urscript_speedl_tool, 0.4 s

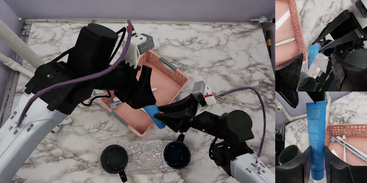R 66 549 137, -93 -4 37, 34 31 89, 23. L 22 476 167, 79 58 16, 53 -55 -64, 54. Camera 756, 0 94 34, 100 0 0

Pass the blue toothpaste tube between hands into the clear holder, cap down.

speedl(in_tool([0.000, -0.004, 0.002, 0.01, 0.01, -0.02]), a=5) # right
rq_move(255) # right
speedl(in_tool([-0.001, 0.001, 0.017, -0.01, 0.00, 0.00]), a=5) # left
rq_move(95) # left
